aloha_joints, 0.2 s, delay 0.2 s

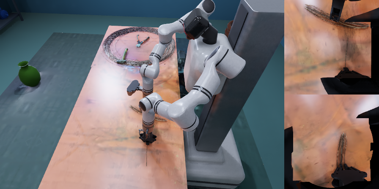R joints 99 129 -153 -29 -87 -64 267, 271 78 16, -1 0 -100, -37 -93 0, 11. L joints -32 -77 143 91 118 65 -133, 255 278 7, -1 0 -100, -100 9 1, 1. Camera 244 816 930, 6 -70 -71, -100 -8 0
[-0.560, -1.335, 2.496, 1.591, 2.060, 1.134, -2.317, 0.02, 1.720, 2.255, -2.672, -0.514, -1.526, -1.119, 4.660, 0.17]

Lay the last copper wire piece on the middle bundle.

[-0.561, -1.336, 2.496, 1.590, 2.058, 1.135, -2.317, 0.00, 1.732, 2.259, -2.689, -0.491, -1.495, -1.115, 4.652, 0.19]
